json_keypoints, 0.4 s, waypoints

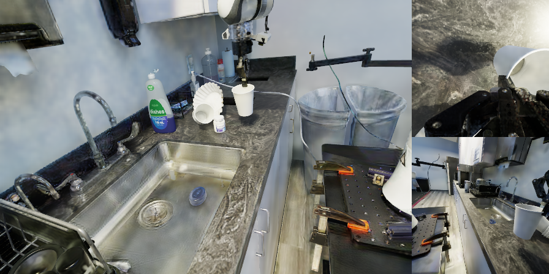R 485 -321 329, -3 2 -100, -4 100 2, 2. Camera 275 538 569, 39 -80 -46, -92 -37 -14
{"arm": {"points": [489.1, -322.9, 448.4, 485.6, -331.9, 328.3, 484.7, -309.5, 328.7]}}

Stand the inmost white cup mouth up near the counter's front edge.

{"arm": {"points": [446.7, -347.6, 415.9, 445.9, -343.7, 295.4, 445.1, -321.6, 298.2]}}
